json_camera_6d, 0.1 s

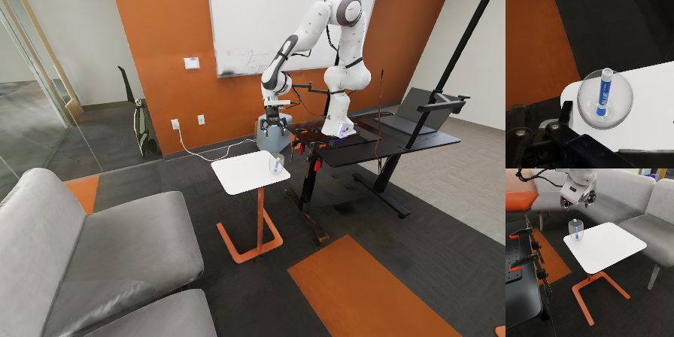R 127 -179 1081, 12 99 -9, -98 10 -15, 88. Camera 691, 0 -82 -57
{"arm": {"position": [0.127, -0.179, 1.081], "rotation": [0.144, -0.104, -0.984, -0.982, 0.104, -0.155], "gripper": 0.088}}

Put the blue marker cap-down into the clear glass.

{"arm": {"position": [0.128, -0.181, 1.080], "rotation": [0.145, -0.099, -0.984, -0.982, 0.103, -0.156], "gripper": 0.088}}
